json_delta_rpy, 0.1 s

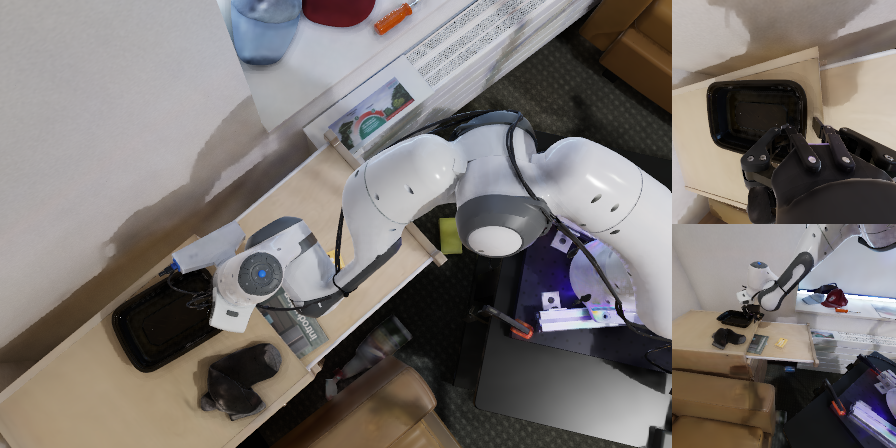R 747 199 32, 36 9 -93, -67 -67 -32, 35. Camera 484 232 1409, 4 -16 -99, -97 -23 0

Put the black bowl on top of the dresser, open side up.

{"arm": {"grip": 0.42}}
